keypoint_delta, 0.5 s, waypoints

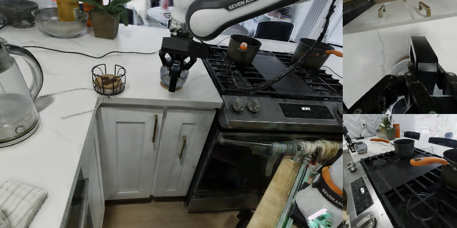R 63 364 709, 0 98 18, -100 -1 5, 27. Camera 461, 9 62 78, 99 -14 0

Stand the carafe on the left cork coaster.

R495510498474500506528500504
